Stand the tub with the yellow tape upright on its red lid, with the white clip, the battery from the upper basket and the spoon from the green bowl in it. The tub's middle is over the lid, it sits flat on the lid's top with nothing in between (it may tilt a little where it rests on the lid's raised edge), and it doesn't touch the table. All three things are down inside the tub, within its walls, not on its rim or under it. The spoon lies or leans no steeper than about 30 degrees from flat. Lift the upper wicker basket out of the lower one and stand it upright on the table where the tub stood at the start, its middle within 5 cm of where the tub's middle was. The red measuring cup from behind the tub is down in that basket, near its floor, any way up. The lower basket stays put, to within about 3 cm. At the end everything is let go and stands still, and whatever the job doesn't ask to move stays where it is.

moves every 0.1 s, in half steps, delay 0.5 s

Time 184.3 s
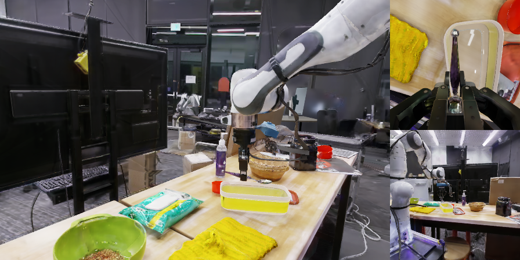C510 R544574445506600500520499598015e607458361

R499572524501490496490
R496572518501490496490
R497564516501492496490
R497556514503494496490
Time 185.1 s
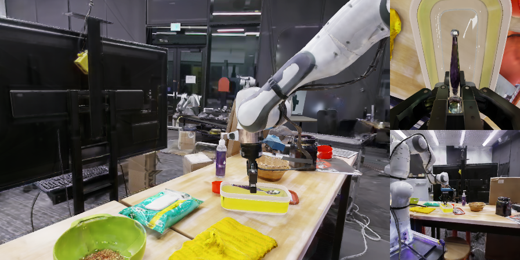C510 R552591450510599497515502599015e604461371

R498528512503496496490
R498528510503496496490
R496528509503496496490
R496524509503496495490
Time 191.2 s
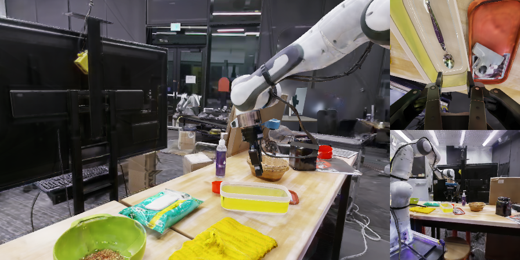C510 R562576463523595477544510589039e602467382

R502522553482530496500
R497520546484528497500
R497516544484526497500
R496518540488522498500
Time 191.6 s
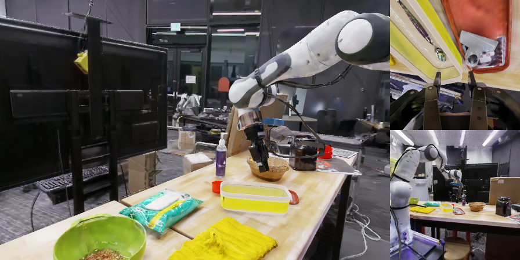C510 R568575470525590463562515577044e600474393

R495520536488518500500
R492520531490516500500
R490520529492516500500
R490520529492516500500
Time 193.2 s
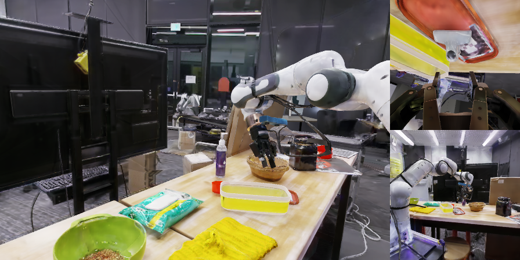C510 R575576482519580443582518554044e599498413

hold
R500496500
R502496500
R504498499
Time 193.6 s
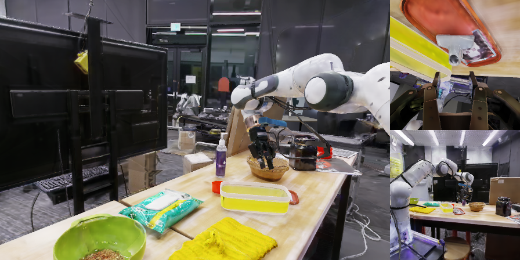C510 R573578483517580442583520553044e598499414

R504498499
R503498496
hold
hold
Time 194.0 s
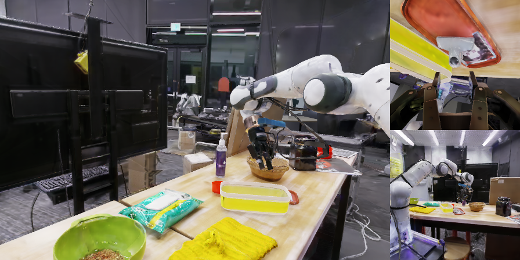C510 R573578483518580443583520553044e598500414

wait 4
R503498496
hold
hold
hold
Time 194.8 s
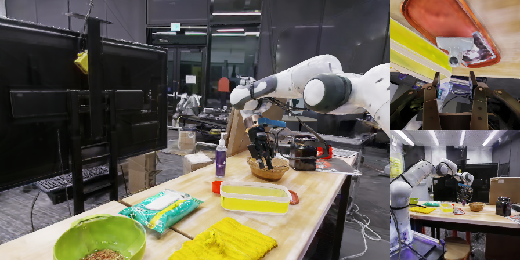C510 R573578483518580443582520553044e598500414

hold
hold
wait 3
R504522489
R509544473
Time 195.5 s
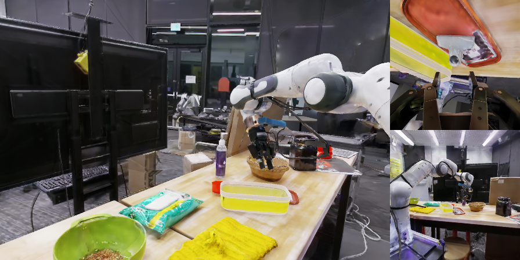C510 R573578482518580443582520553044e598499414

R513566458
R514572450
R515568448
R512544462
R511534467
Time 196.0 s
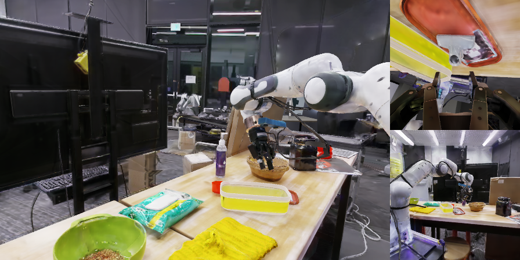C510 R573580481518580442582520553044e598498413

R507526475
R506526481
R504524482
R502522488
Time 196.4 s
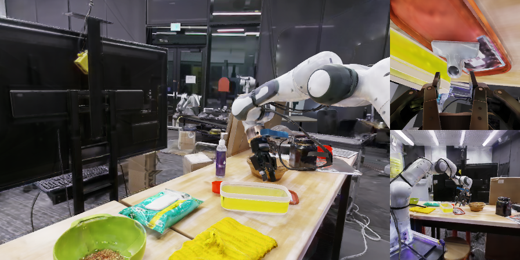C510 R575591474518579441582520553044e599493410

R501516494
R501516496
R500516498
R500516498
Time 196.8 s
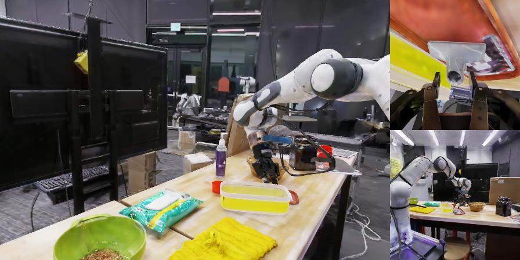C510 R577594470518579441582520553044e599490409

R500516498
R498512502
R497508504
R496504507
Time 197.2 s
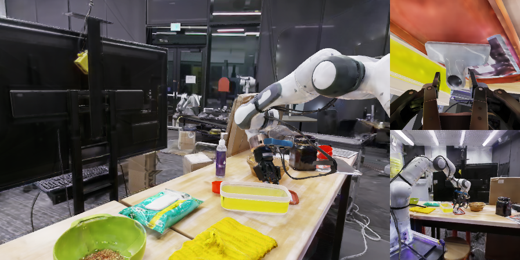C510 R577596469518579441582520553044e600489408

R496502509
R496502509504500501460
R496502509504500501460
R496502507502500500460
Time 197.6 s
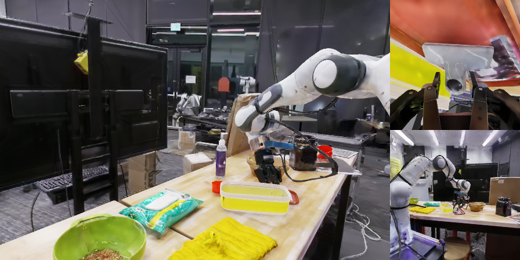C510 R578598467518579441582520553044e600489408

R497502505502500500465
R497504504502500500466
R497506504500500500467
R498506502500500500467
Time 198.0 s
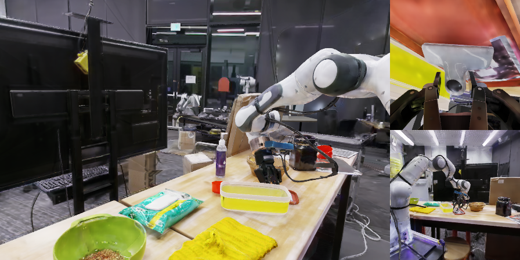C510 R578598468518580442582520553034e600488407

R498504502
R498504502
R498504502
R498504502
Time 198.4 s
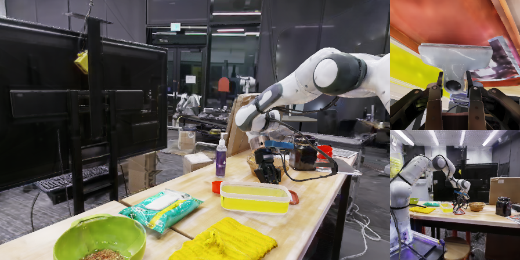C510 R577598468518580443582520553033e600488407

R498504502
R498504502
R498504500
R498504500
R498504500
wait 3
R495480513
R491458525
R485418544
R480384557
R482378558498500500468
R483386554496502499469
R489422536496502497469
R494454521
R496476507
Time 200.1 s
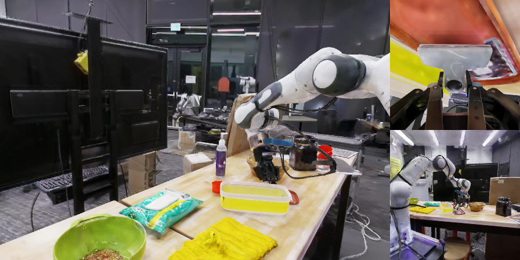C510 R576590474518581444582519554032e600490408

R500484500495502497490
R500480498
R502478498
R500480500
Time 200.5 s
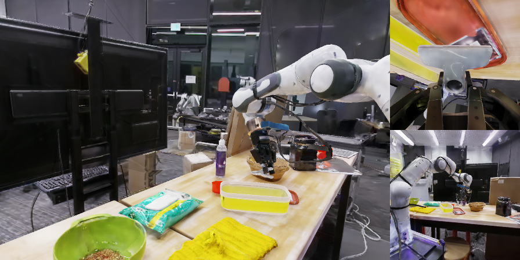C510 R574580479517581445582519554032e599492410

R500488500
R500496498
hold
R501504496
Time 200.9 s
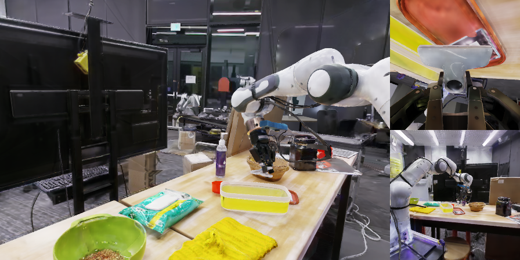C510 R574579479518580443582520554032e598494411

R501502496
R500502498
hold
hold
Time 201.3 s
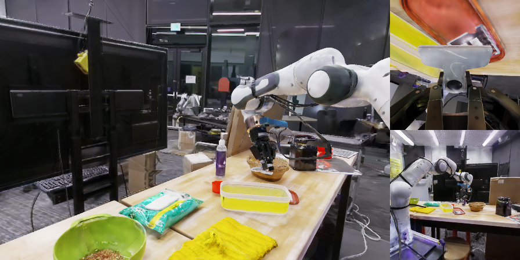C510 R574578479518580443582520553032e598495411

R483500482506512499490
R466500465511522496490
R449498447518534493490
R440492431522540492490
R438486420524544491490
R442486413524546491490
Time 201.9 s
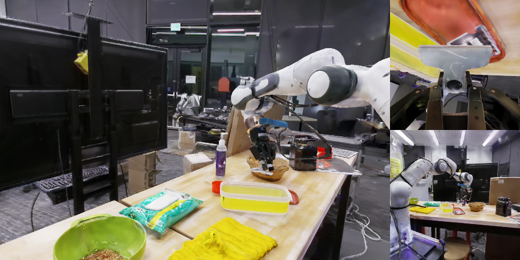C510 R573578479517580442583519552032e598494411

R447486410526546491490
R449490410526546491490
R451492411526548491490
R451494411526548491490
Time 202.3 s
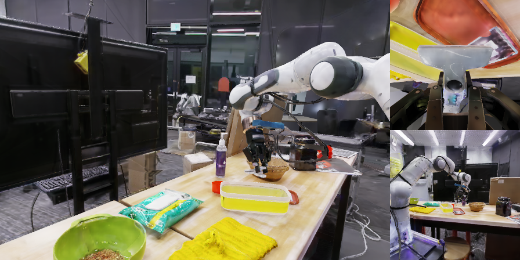C510 R563579474510583446592513537032e598487405

R452494413526548491490
R454494415526546491490
R469500433522534494490
R484506448517524497490
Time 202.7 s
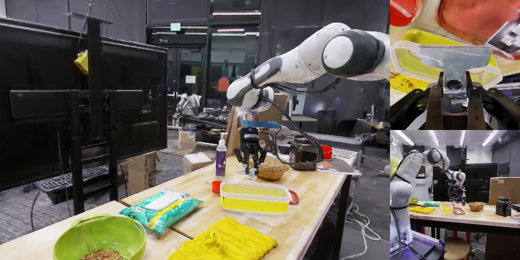C510 R552578464502588453599506516032e598476394

R500514467510514500490
R507522483508506502490
R510534492506502501490
R507544495
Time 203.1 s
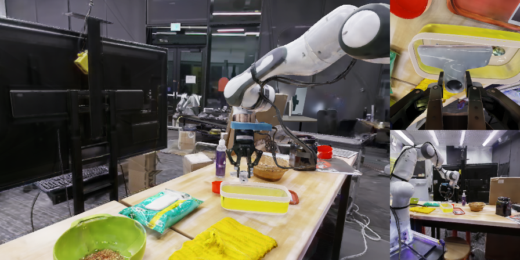C510 R542577452497593464600500492032e599468383

R505552497
R502556498
R500552500
R500546502
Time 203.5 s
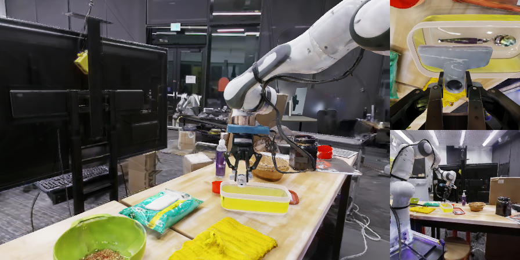C510 R542581449497594466599499487032e599466380

R498536502
R498530502505496503490
R498526502505496503490
R498524500505496503490
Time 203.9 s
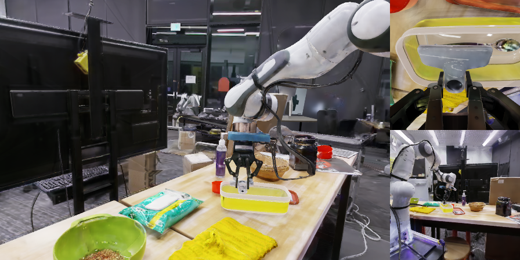C510 R542587449497594466599499486032e599466381

R498524500504494503490
R498524500504494503490
R496518501504494503490
R496514501505494503490
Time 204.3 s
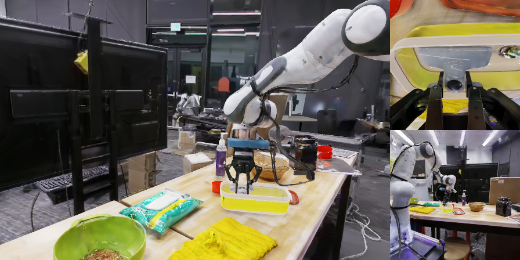C510 R542592449497594466599498485032e597468383

R496508501505494505490
R498506502505494505490
R498504502505494505490
R500504500504494503490
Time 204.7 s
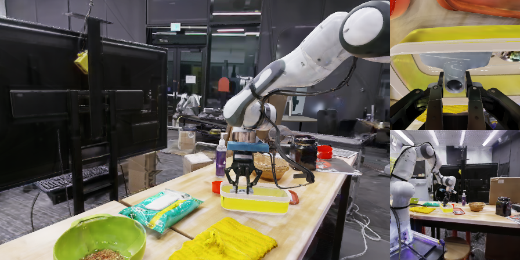C510 R542594449497594466599498485032e597468384

R500504498504494503490
hold
hold
hold
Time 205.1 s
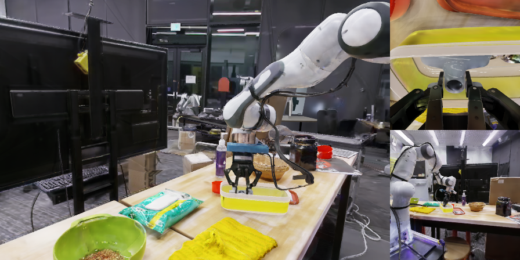C510 R542595449496594467599499485032e597469384

hold
hold
hold
hold
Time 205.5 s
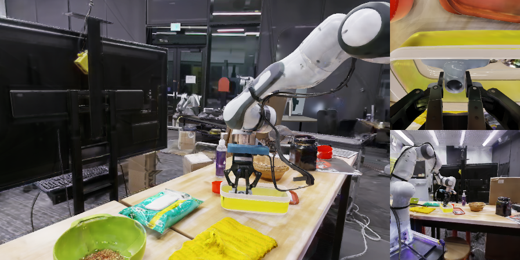C510 R542595449496594467599500488032e597469384

hold
R500498500500502500519
R500498502500502500519
R500498502500502500519
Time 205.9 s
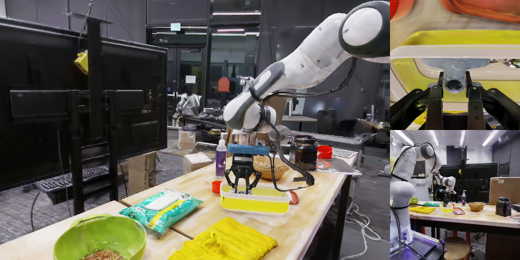C510 R542595449496595468599500488032e597468383

R500498502500502500512
hold
hold
hold
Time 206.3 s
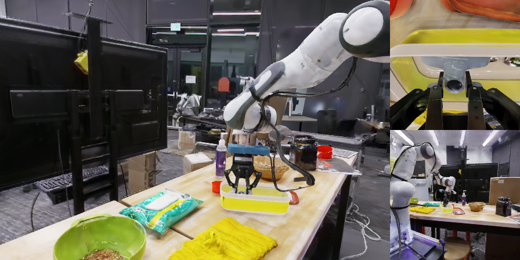C510 R542595449496595468599500488037e597468383

hold
hold
hold
hold
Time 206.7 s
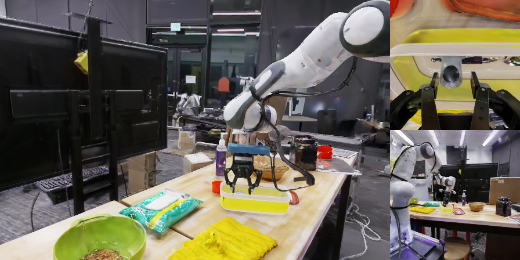C510 R542595449496595468599500487050e597468383

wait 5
R500476508
R503450517
R507422518
R514402513498496500500
R518420504500480500500
R519446496504466499500
R520474492506452499500
R519492487508444500500
R520500484508440500500
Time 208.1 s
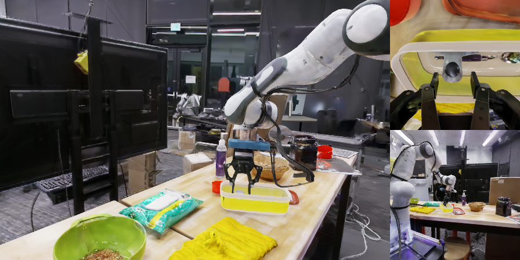C510 R542586452494595469599502487050e599466381

R520500480510440500500
R520498482512440500500
R520498484514440501500
R518498483516440501495
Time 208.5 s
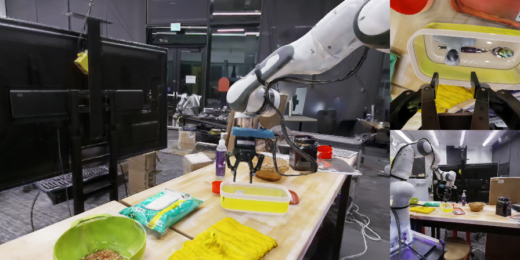C510 R543581452496596472600504501050e601464378

R518498481516440501495
R518498481516438501494
R520498482516438503500
R520500482516438503500
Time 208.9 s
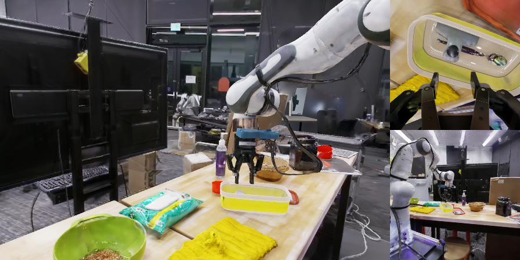C510 R544581449502597475596505527050e601463375

R520500480516440503500
R520500480516440503500
R518498479516438503500
R518498479518438502500
